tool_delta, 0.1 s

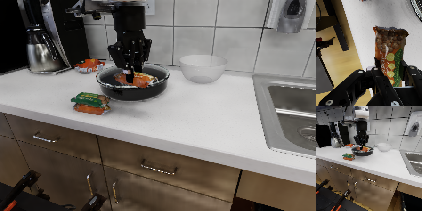R -65 163 473, 1 100 -1, 55 1 84, 30. Camera 293, -1 47 88, 100 2 0

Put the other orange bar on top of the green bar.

R541487491499501494470
